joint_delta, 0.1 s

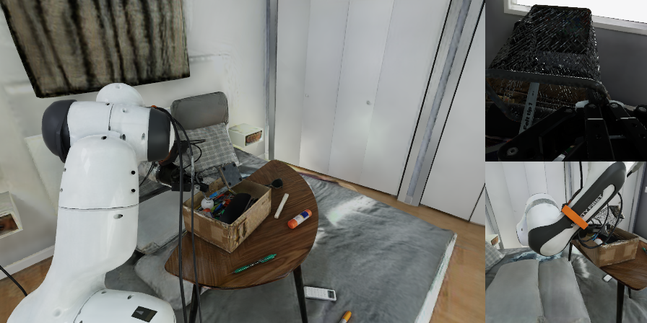R joints 27 26 26 -105 -59 51 -40, 421 158 160, 5 -100 -5, -98 -6 17, 5. Camera -52 -343 590, 72 53 -45, 57 -82 -5

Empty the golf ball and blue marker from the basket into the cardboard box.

R498496501496505502498495
